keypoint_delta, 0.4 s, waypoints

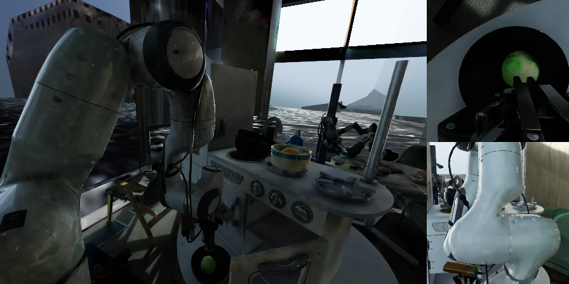R 1 571 550, -1 100 1, -17 -1 99, 12. Camera 687, 1 24 97, 100 -4 0

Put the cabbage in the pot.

R502530493513509467494490579
